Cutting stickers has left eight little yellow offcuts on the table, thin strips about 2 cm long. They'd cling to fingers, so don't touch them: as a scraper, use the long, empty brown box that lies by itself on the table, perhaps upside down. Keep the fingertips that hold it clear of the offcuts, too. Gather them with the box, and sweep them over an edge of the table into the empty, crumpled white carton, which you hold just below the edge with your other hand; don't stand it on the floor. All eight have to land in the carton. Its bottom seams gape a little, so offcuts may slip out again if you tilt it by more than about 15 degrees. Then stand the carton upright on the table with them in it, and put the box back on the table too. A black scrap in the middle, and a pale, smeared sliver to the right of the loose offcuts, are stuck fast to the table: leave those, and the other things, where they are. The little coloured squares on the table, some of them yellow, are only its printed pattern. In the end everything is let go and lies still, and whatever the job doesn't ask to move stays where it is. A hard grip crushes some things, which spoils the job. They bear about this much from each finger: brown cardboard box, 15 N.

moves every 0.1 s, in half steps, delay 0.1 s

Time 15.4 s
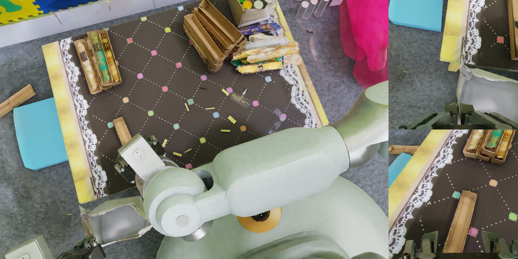C576 R464700292462582543574500567052e578636288 L450690245493594532589492544005e428569150

R498512501
R498510501498502501495
R497512502
R495512503
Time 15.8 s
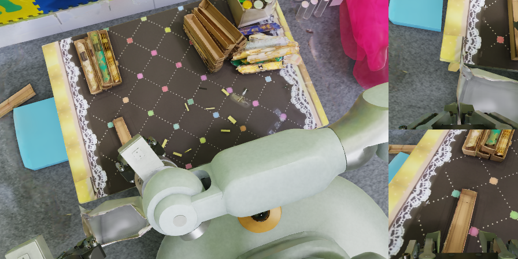C576 R463702293462582543575500566046e577636287 L450690245493594532589492544005e428569150

R495512503500502500500
R495512503498504501500
R497510499
R498508504
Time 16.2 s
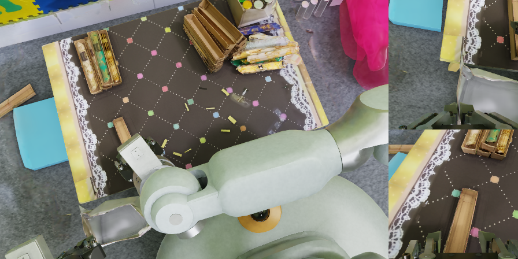C576 R463704293462582543576501565045e577636286 L450690245493594532589492544005e428569150

R494508506
R494510506
R494510506
R494512506500502500500
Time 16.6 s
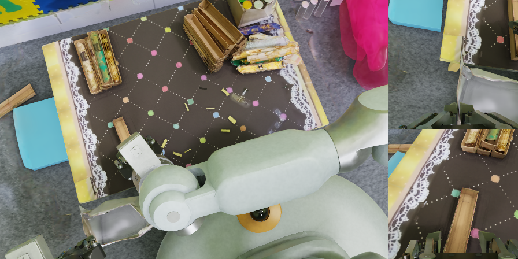C576 R462706294462582543576501565045e576637286 L450690245493594532589492544005e428569150

R496508505
R497504499500500500495
R499502498500500500495
R499502498500500500494
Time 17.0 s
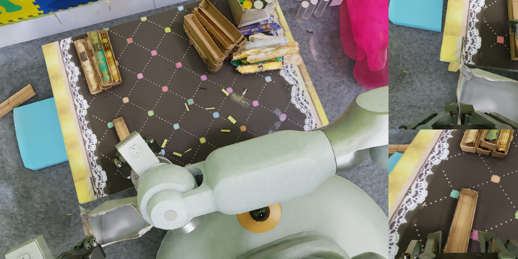C576 R461707295463582544577501564043e576637285 L450690245493594532589492544005e428569150

R499500498500500500494
R499500498499500498494
R498500501500500500494
R498500501500500500494
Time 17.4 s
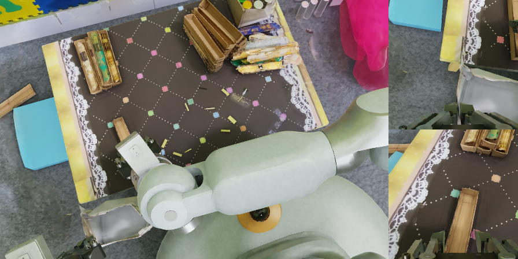C576 R461707295463582544577501564036e576637285 L450690245493594532589492544005e428569150

R500500500500500500494
R500500500500500500494
R500500500500500500494
R500500500500500500494
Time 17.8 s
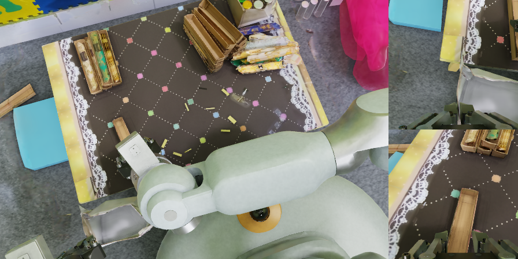C576 R461707295463582544577501564029e576637285 L450690245493594532589492544005e428569150

R500500500500500500494
R500500500500500500494
R500500500500500500495
R500500500500500500495
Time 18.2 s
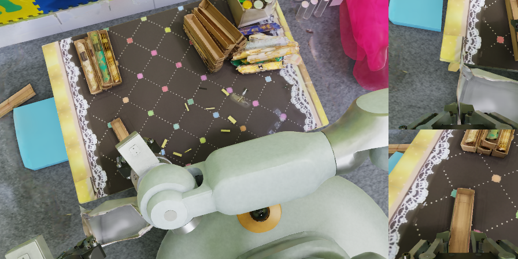C576 R461707295463582544577501564026e576637285 L450690245493594532589492544005e428569150

R500500500500500500507
hold
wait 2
R507482503500496500500
R515466504500494500500
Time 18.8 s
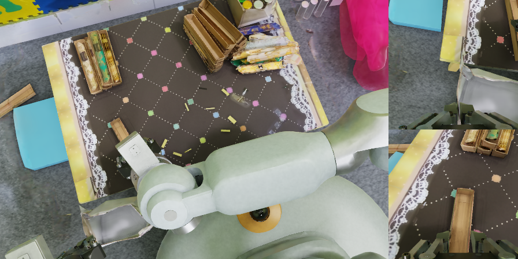C576 R461707295462582543576501565026e577637285 L450690245493594532589492544005e428569150

R540468519
R557480527
R562490528
R561492526
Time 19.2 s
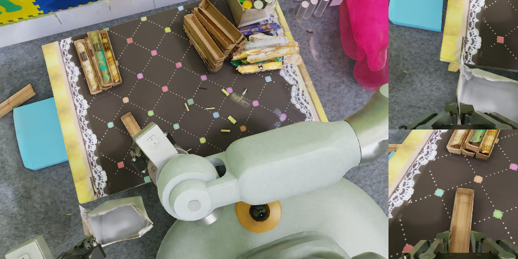C576 R470703298462582542575501566026e586636289 L450690245493594532589492544005e428569150

R564494527e568500507
R565496528e568500505
R565500524500502500500
R567500524
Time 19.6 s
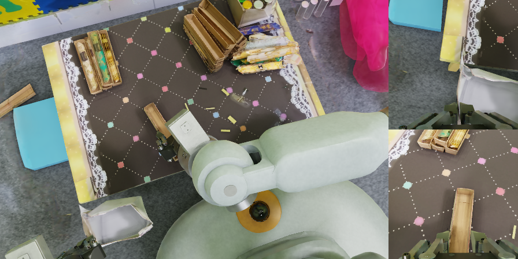C576 R483702303462582543575500566026e599635291 L450690245493594532589492544005e428569150

R565500524
R566498526500502500500
R566498526
R566498526
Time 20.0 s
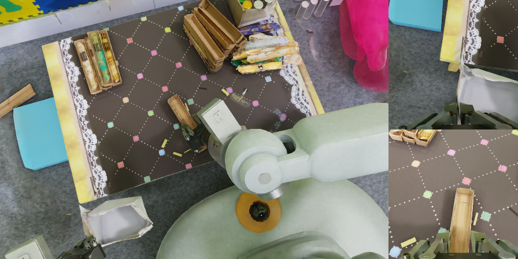C576 R494703308462582543576500565026e610633293 L450690245493594532589492544005e428569150

R566498526500502500500e567486491
R568498526e567486488
R566500523500502500500
R568500526
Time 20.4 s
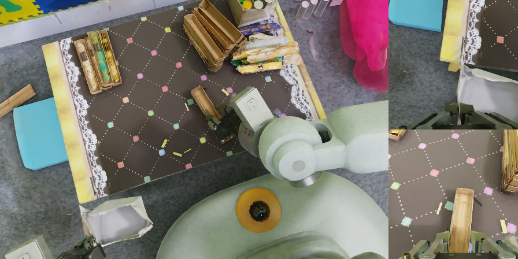C576 R509703314463582544576500565026e625629292 L450690245493594532589492544005e428569150

R563500525500502500500
R559500523
R539498515
R531502510
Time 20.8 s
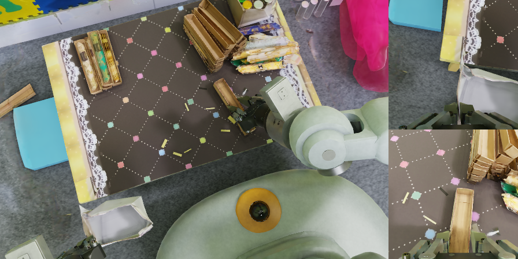C576 R521703318464582544577500564026e636623291 L450690245493594532589492544005e428569150

R528504510
R528506510
R522506504
R517504503
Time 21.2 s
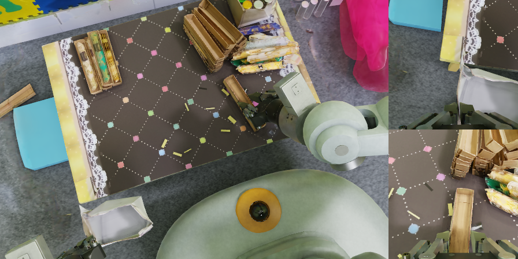C576 R526704321463582544577500564026e641621290 L450690245493594532589492544005e428569150

R516504502
R514504503
R513504501
R513504501
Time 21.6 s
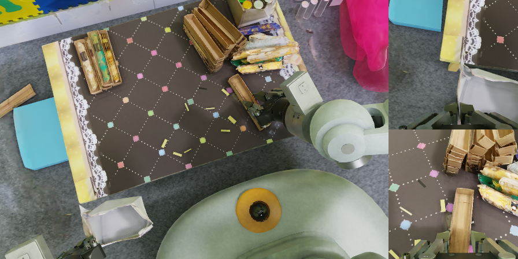C576 R529704321463582544577500564026e643619289 L450690245493594532589492544005e428569150

R511502502
R507502500
hold
hold
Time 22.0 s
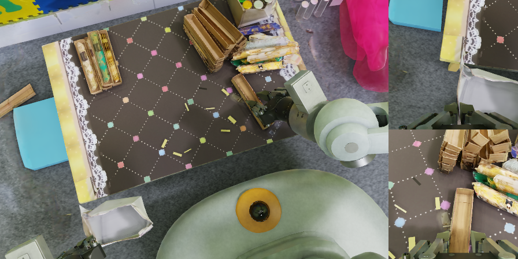C576 R531705322464582544577500564026e645619289 L450690245493594532589492544005e428569150

hold
R501504497500502500500
R501510497
R501514497
R502516499
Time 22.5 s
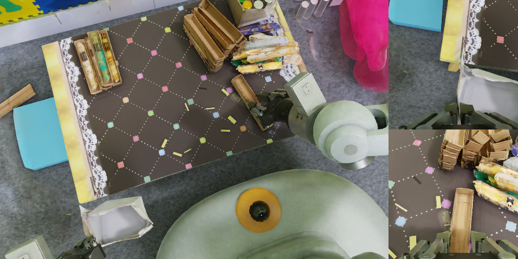C576 R531706321464582545577500563026e644619289 L450690245493594532589492544005e428569150

R500510500
R499504498500502500514
R500502500502502499509
R500502500499500498505
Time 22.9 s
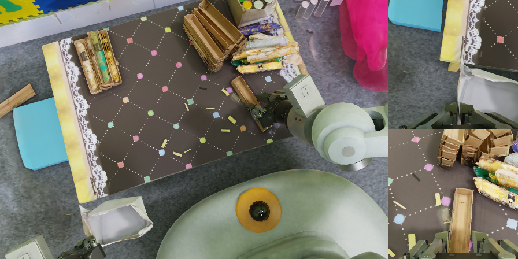C576 R531707321464582545578499563032e644620289 L450690245493594532589492544005e428569150

hold
hold
R501498504
R501498504502516499500
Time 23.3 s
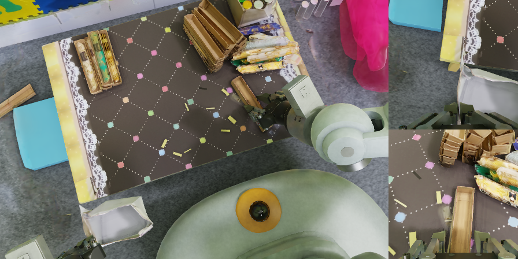C576 R531708321464582544578500563035e643620289 L450690245493594532589492544005e428569150

R501496504502532499500
R493500490498520501495
R496504491497506502495
R503504498498502501494
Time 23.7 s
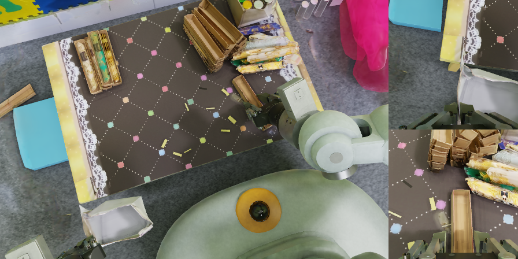C576 R531707322471582550586499552032e640624288 L450690245493594532589492544005e428569150

R503504498500500500494
R501502497500500500494
R501502497499500498494
R501502497499500498494
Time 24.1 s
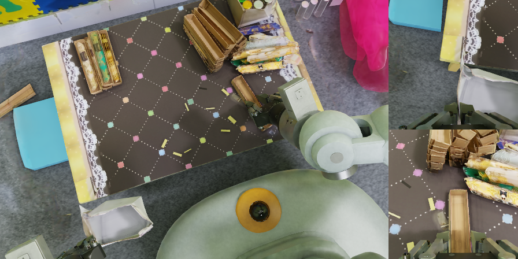C576 R531707322471582550586499551025e640624288 L450690245493594532589492544005e428569150

R501502497500500500494
R501502497500500500495
R501502497500500500495
R501502497500500500507
hold
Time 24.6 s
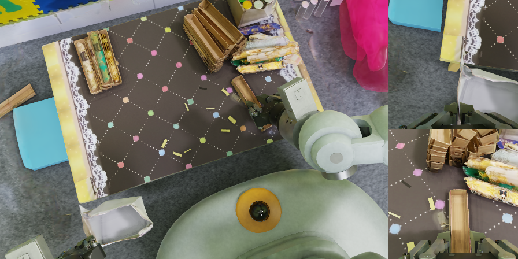C576 R531707322471582550586499551024e640625287 L450690245493594532589492544005e428569150

hold
hold
R499504498503502493500 L498514497
R498506497507504486500 L494526494
R475506488505500489500 L496542493
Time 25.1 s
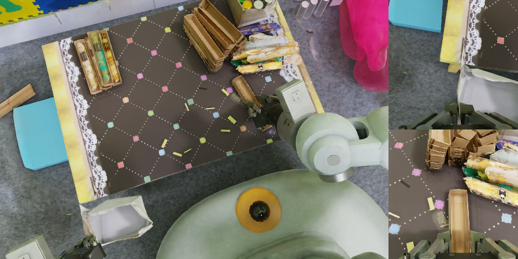C576 R531707322475582552587495550024e638626288 L450691245493594533589491544005e427570151

R455506480 L499550496
R439504474 L501554494
R429502471498496501500 L500552493
R445500479e458530488 L500536493
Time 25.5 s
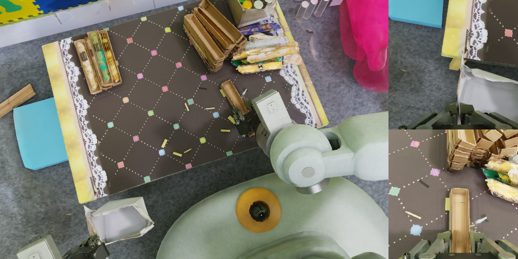C576 R522708318477582553586492550024e628631288 L450700245493594533589491544005e423571159

R449498482e457532483 L500536493
R441500480500500500500 L501542497
R446500481 L499536496
R450498483500498500500 L498536494
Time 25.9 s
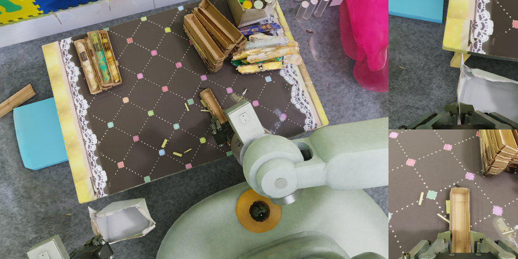C576 R512708313476582552585492552023e619637286 L450707245493594533589491544005e420573165

R442498482 L499542496
R446498481500496500500e455524480 L500536493
R448498484e457522479 L500536493
R442500482 L499542496
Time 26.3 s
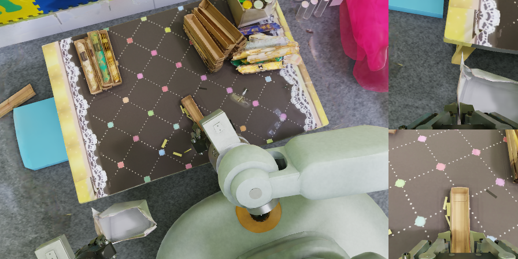C576 R501708309475582552584492554023e608641284 L450715245493594533589491544005e418576173

R446498481499498503500 L499534496e496520519
R450498483 L498536494e498522516
R440498483502498499500 L499542498
R444498482 L501534497
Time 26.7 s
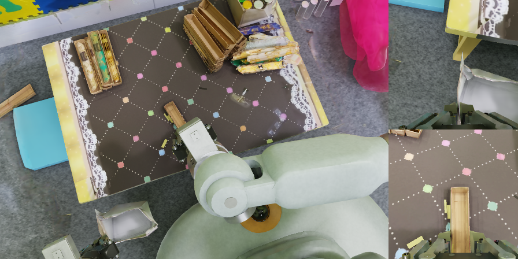C576 R490708304474582551584492554023e599644281 L450722245493594533589491544005e417580179

R464486493 L501534502
R473474499501498502500 L506540506
R478472510501482502500 L517528518
R491476526501468502500 L523512528
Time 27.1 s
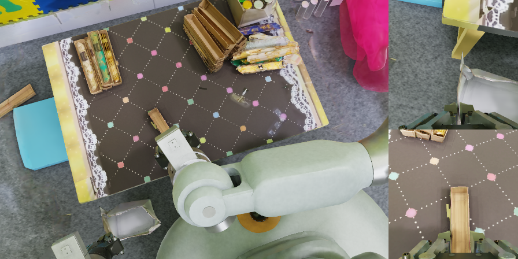C576 R482706301472582549581492558023e592643281 L451729246493594532589491544005e416585186

R504484538503464501500 L527500537
R503488537503462501500 L527498537
R501490533504462502500e537428579 L527498537
R501488538504462502500e530416584 L530496540
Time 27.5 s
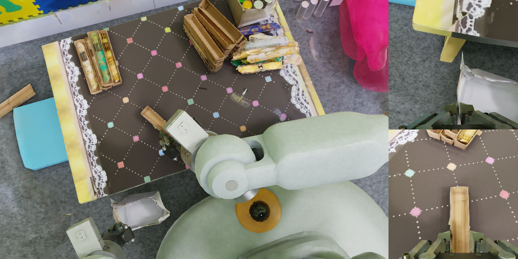C576 R482706304460583539563494578023e600636291 L456730252493595532589492544005e416589193

R501488538504462499500 L529496539e505522518
R503488539504462499500 L529496536e504522517
R500492536504462499500e513416559 L532498529
R505492543504464499500e506408559 L533498531
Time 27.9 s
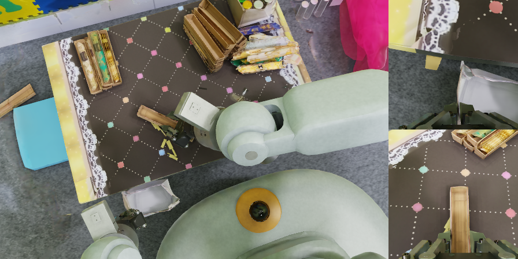C576 R482706308449582526538495592023e606621303 L462730260493594532589492544005e417593198

R503490544506462501500 L532496529
R504492545506462501500 L532496526
R505494543504464499500 L532496522
R504494541504466499500e482430531 L532498519
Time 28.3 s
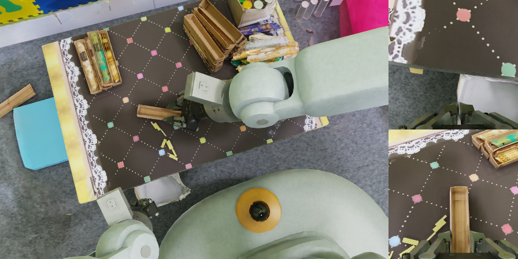C576 R482705312443582510510494599023e606607312 L468729265493594532589492544005e418596204

R501494533504480499500e481446522 L521498510
R501494533506480498500 L517498508e504512502
R496492519503474501500 L518500505e506514501
R499492527503478501500 L522500507
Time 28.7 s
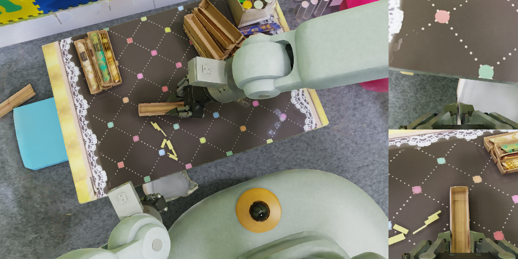C576 R482706316443582500491494599023e603598315 L473729268493594532589492544005e419599207

R498492523503488501500 L512500504
R497494517503490501500 L509498503
R495494513501486502500 L509500503
R495494518501486502500 L514500503
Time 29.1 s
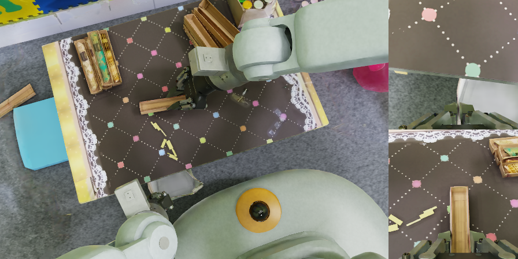C576 R483706318443582494480494598023e601595316 L475729269493594532589492544005e420601208

R497494521503488501500 L511500502
R497494517503488501500 L511500502
R496492515503488501500 L509498503
R496492512503494501500 L506498501
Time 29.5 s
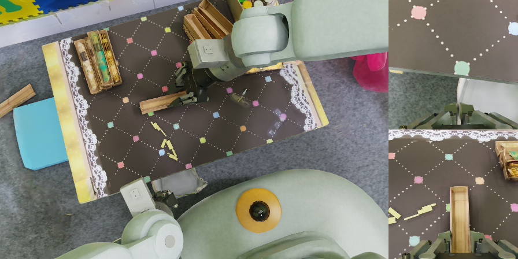C576 R483706320444582488471494595023e599593317 L478729269493594532589492544005e421602210

R497492509
R496494505
R496494505
R496492505
R495494503
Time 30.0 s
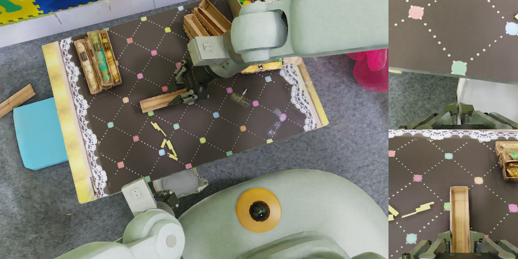C576 R483706321444582488469493595023e598593317 L478729269493594532589492544005e421602210

R497496502
hold
hold
R499506498
R499512496
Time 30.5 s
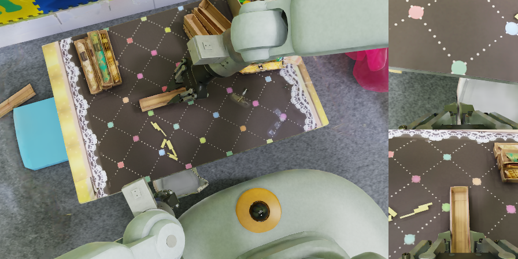C576 R482705321444582489469492595023e598592317 L478729269493594532589492544005e421602210

R504520488
R508522483
R514516464
R518510449
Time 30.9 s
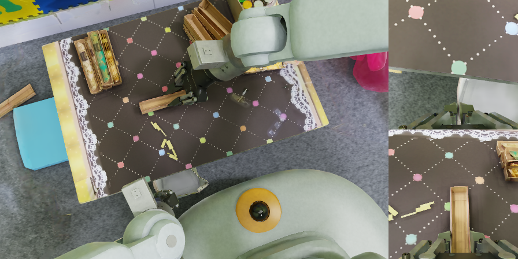C576 R482707319443582489470491595023e599594317 L478729269493594532589492544005e421602210

R524508433e534518494
R527508429e538522491
R522504425
R522504425
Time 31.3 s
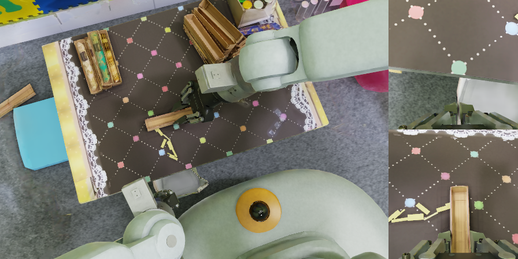C576 R486708308444582490470491595023e604596316 L478729269493594532589492544005e421602210

R524504425
R526506427
R524506433
R522506439
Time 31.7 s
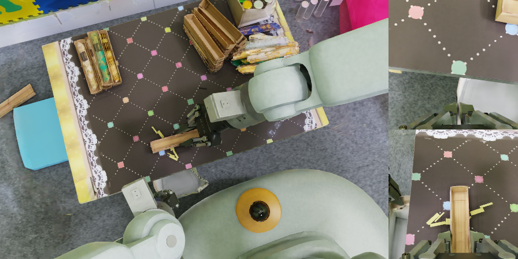C576 R490708296443582489470491595023e608598315 L478729269493594532589492544005e421602210

R515506461
R514506467
R514504471
R515506468
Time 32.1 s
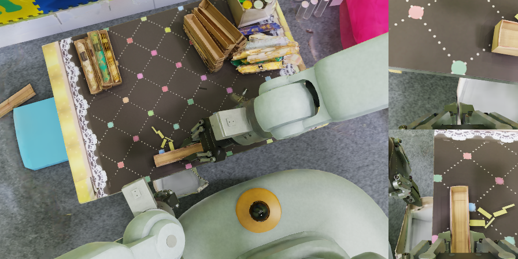C576 R492708289443582489470491595023e610599314 L478729269493594532589492544005e421602210

R511506481
R510506483
R510506483
R511506481
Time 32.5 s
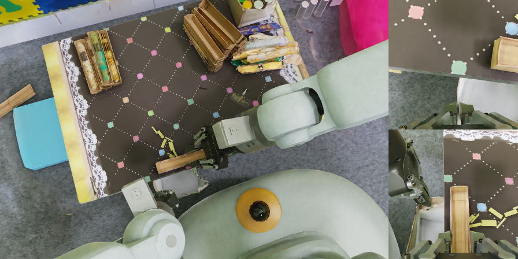C576 R493708285443582489470492595023e611600314 L478729269493594532589492544005e421602210

R509506482
R509506484e495492503
R510506483e493492504
R507502488
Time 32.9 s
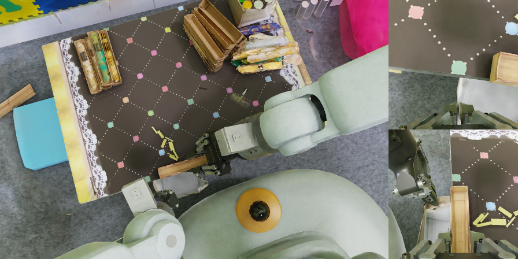C576 R494708282443582489470492595023e611600314 L478729269493594532589492544005e421602210

R504502492
R502502496
R503502498
R503502498
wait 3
R499484503
R497468507
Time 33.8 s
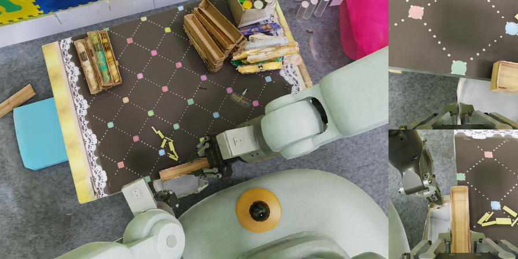C576 R495708281444582488469492595023e610599314 L478729269493594532589492544005e421602210

R486474536
R478488561
R480498567
R478500568
